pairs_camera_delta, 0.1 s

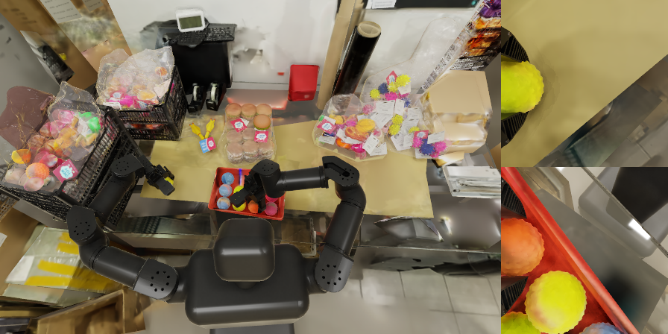R 21 180 1231, 1 63 77, -68 -56 47, 62. L -406 73 1301, 6 30 95, -72 67 -17, 46. Camera 1198, -1 -49 -87

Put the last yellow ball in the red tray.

R: position x=+1 y=-17 z=-24 rotation rx=+0.2 ry=-0.1 rz=+0.1 grip=+1 | L: position x=+2 y=-19 z=-31 rotation rx=+0.4 ry=+0.1 rz=-0.1 grip=-44
